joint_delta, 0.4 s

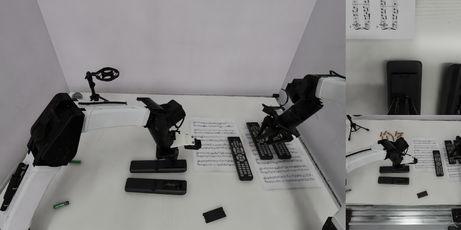R joints 1 103 82 -68 -30 1, 330 -309 135, 0 50 -87, 0 87 50, 44. L joints -50 130 106 -50 11 38, 304 1 50, 2 -30 -95, -100 -2 -2, 11. Camera -176 7 670, 76 0 -65, 1 -100 2

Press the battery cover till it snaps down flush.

L498525497506501497499
